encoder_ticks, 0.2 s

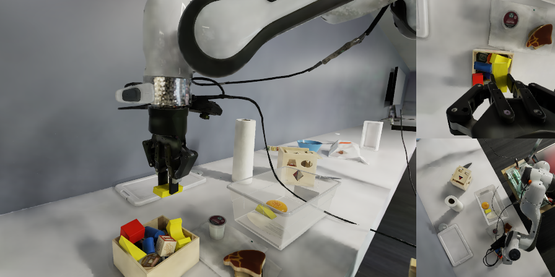R joints 23 10 18 -106 -9 118 -55, 484 385 182, 7 -2 -100, -98 -20 -6, 28. Camera 135 594 359, 72 -67 -19, -67 -74 3
2310,2164,2256,848,1943,3387,1417,28

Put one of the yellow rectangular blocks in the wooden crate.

2317,2216,2263,878,1926,3413,1375,0
